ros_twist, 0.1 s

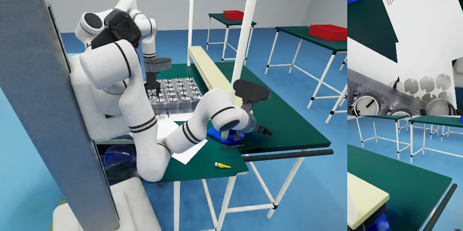R 426 -314 204, 77 24 -58, 30 -95 0, 62. L 217 169 144, 0 -1 -100, -100 -9 0, 47. Camera -70 -654 629, 36 73 -58, 90 -44 0

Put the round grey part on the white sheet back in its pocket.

right_twist: {linear: {x: 0.000, y: 0.000, z: 0.000}, angular: {x: 0.00, y: 0.00, z: 0.00}}
right_gripper: {position: 0.062}
left_twist: {linear: {x: -0.026, y: 0.139, z: -0.017}, angular: {x: 0.02, y: 0.01, z: 0.00}}
left_gripper: {position: 0.037}
